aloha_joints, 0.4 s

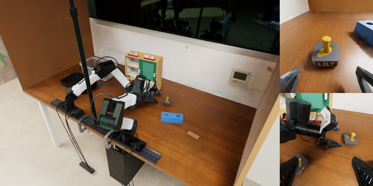R joints 14 44 20 -6 -1 -1, 280 -176 163, 84 23 -50, 26 -96 1, 92. L joints -35 147 91 34 39 16, 443 -191 37, 22 -93 -29, -97 -22 -1, 92. Camera -598 -742 901, 67 47 -57, 57 -82 -1
[-0.604, 2.572, 1.582, 0.592, 0.688, 0.286, 0.99, 0.242, 0.762, 0.345, -0.107, -0.016, -0.011, 1.00]

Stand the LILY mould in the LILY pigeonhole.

[-0.631, 2.658, 1.724, 0.541, 0.672, 0.275, 1.00, 0.242, 0.762, 0.345, -0.107, -0.016, -0.011, 1.00]
